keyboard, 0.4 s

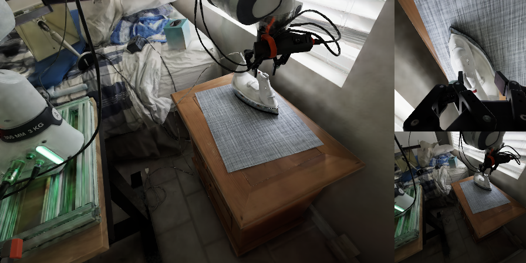R 181 378 587, 4 98 20, -100 3 3, 54. Camera 815, -9 74 67, 99 12 0

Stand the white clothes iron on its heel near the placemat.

> d16 f3 s5 i3 q14 j1 z17
